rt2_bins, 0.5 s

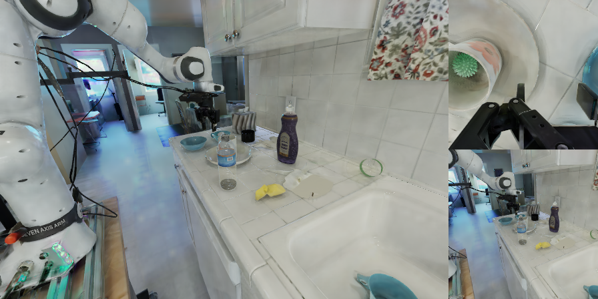R 588 177 130, 3 -2 -100, -34 94 -2, 60. Camera 217 -602 376, 46 80 -38, 85 -52 -7

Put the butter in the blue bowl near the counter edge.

0 133 83 136 128 127 110 80
